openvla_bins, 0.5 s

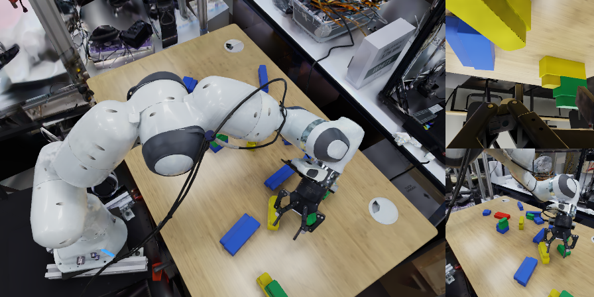R 179 230 884, -47 86 20, 80 51 -31, 60. Camera 978, 0 -53 -85

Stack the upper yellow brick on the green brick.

129 99 153 169 127 85 173
